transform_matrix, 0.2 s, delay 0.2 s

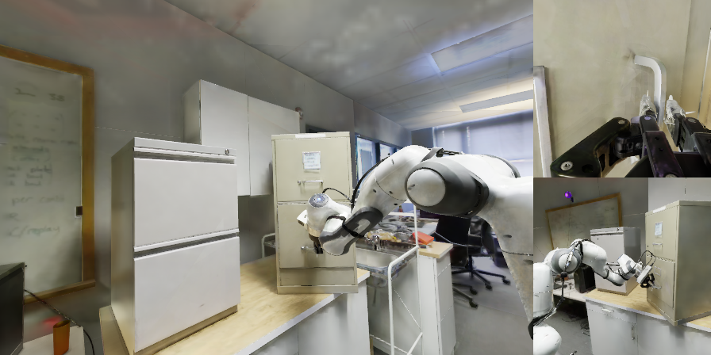R 711 -246 391, 51 -50 -70, -55 43 -72, 12. Camera 38 527 682, 80 -60 5, -59 -80 -4
matrix: -0.659 -0.550 0.512 0.711 -0.750 0.430 -0.504 -0.246 0.057 -0.716 -0.696 0.391; gripper: 0.012

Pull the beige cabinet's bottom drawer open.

matrix: -0.659 -0.559 0.504 0.616 -0.750 0.440 -0.493 -0.171 0.054 -0.703 -0.709 0.390; gripper: 0.000
